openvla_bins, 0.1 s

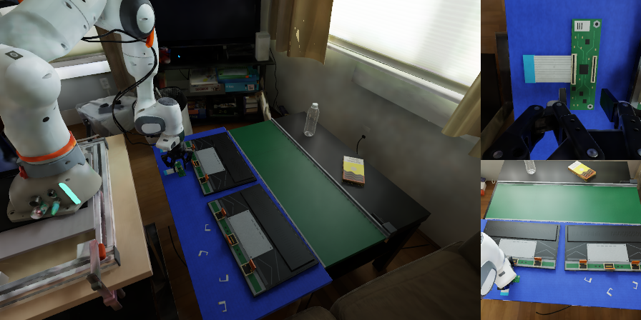R -283 38 1184, -3 75 66, 91 -26 33, 46. Camera 856, 0 -75 -66

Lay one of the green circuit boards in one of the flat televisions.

128 129 128 128 128 128 130
